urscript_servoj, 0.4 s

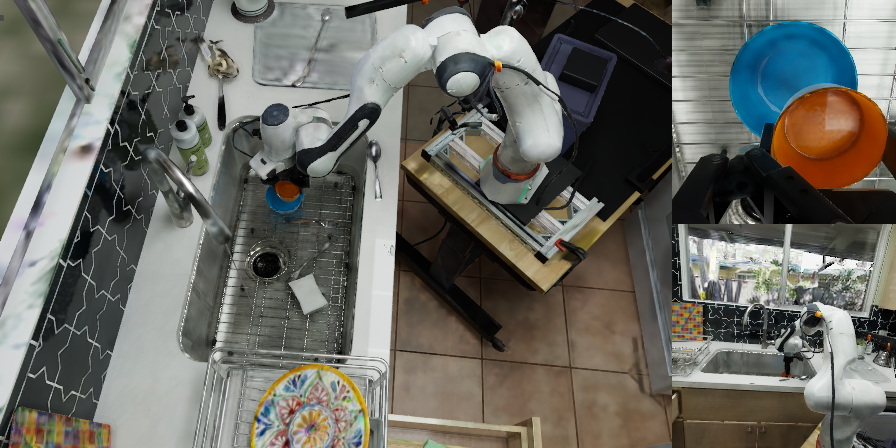R joints -48 35 11 -103 -6 137 -77, 512 -401 129, 0 2 -100, -67 74 2, 74. Camera 951 300 1492, -31 -34 -89, -75 66 0
servoj([-0.8359, 0.6087, 0.1858, -1.8015, -0.1063, 2.3959, -1.3481])
rq_move(39)

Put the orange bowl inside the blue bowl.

servoj([-0.8376, 0.6857, 0.1702, -1.7527, -0.1282, 2.4414, -1.3689])
rq_move(155)
